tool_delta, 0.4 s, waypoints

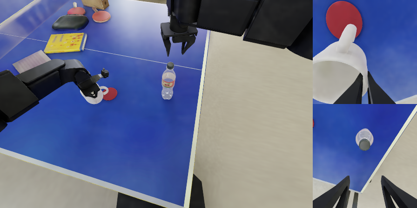R 66 336 411, -1 100 0, 99 1 17, 51. L -300 554 371, 0 100 -1, 64 -1 -77, 6. Base. Camera 668, 0 86 50, 100 1 0

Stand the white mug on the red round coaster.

R500500500500500500501 L524502506501500532494 B500500500
